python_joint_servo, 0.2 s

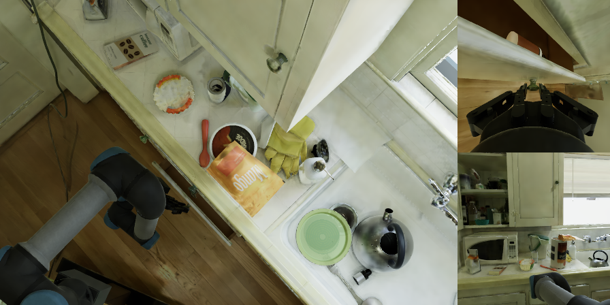R joints -195 18 93 -226 -132 -11, 412 -141 -458, 14 -73 -67, -29 -68 68, 28. Camera 367 -368 1535, 16 7 -98, 41 -91 0
arm.servo_j([-3.401, 0.316, 1.615, -3.949, -2.305, -0.199])
arm.gripper.move(0.028)

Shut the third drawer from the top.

arm.servo_j([-3.414, 0.305, 1.590, -3.913, -2.294, -0.205])
arm.gripper.move(0.000)
